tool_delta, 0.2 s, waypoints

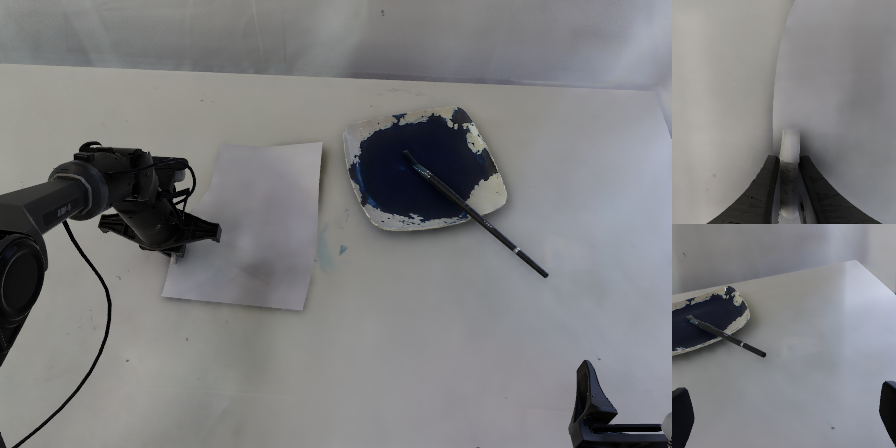R 312 563 170, 9 28 96, 98 13 -13, 100. L -238 693 412, 2 99 13, 99 -1 -10, 8. Camera 711, 0 84 55, 100 0 0

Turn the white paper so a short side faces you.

L515509498502501492492
